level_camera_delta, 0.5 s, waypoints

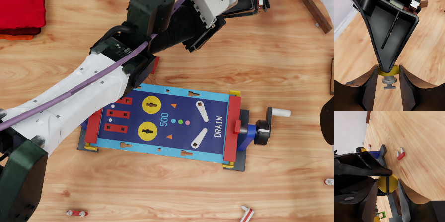R 101 629 360, -95 32 3, 31 88 35, 32. L 89 627 342, 80 32 51, 49 15 -86, 33. Camera 755, 0 97 24, 100 0 0

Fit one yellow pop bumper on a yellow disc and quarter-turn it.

R499501499499500500468 L501500501500500500513
